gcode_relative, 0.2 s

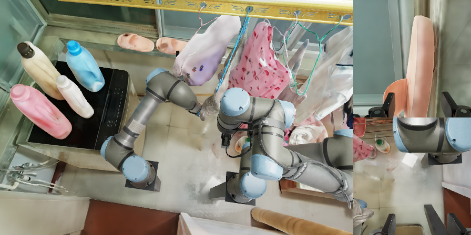R 152 -98 1269, -1 -14 -99, -100 5 0, 67. L 786 179 917, 98 18 1, 0 0 -100, 60. Camera -128 62 2103, 37 5 -93, 14 -99 0

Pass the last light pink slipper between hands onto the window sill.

T1 G91 G1 X0.0 Y0.0 Z0.0 A0.0 B0.0 C0.0 S66.9
T2 G91 G1 X-24.3 Y7.8 Z7.1 A0.0 B0.6 C-1.3 S59.8
